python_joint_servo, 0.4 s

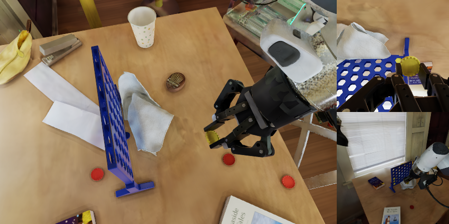R joints -42 3 47 -140 -68 157 94, 562 38 209, 48 -28 -83, 48 88 -2, 30. Camera 714 81 587, -30 -32 -90, -73 68 -1
arm.servo_j([-0.730, 0.049, 0.824, -2.437, -1.179, 2.735, 1.636])
arm.gripper.move(0.030)

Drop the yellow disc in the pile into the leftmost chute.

arm.servo_j([-0.699, 0.085, 0.808, -2.353, -1.874, 2.573, 2.248])
arm.gripper.move(0.000)
